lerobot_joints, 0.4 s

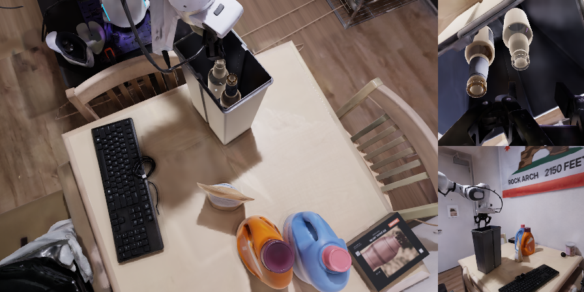R joints -32 -10 40 -114 22 105 -68, 503 159 372, -3 24 -97, -93 36 12, 48. Camera 897 -20 1023, -25 11 -96, 42 91 -1
{"j1.pos": -32.3, "j2.pos": -10.0, "j3.pos": 40.2, "j4.pos": -113.5, "j5.pos": 21.9, "j6.pos": 105.0, "j7.pos": -67.9, "grip.pos": 54}

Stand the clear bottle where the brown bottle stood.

{"j1.pos": -32.5, "j2.pos": -8.8, "j3.pos": 41.6, "j4.pos": -118.5, "j5.pos": 21.1, "j6.pos": 112.3, "j7.pos": -63.7, "grip.pos": 55}
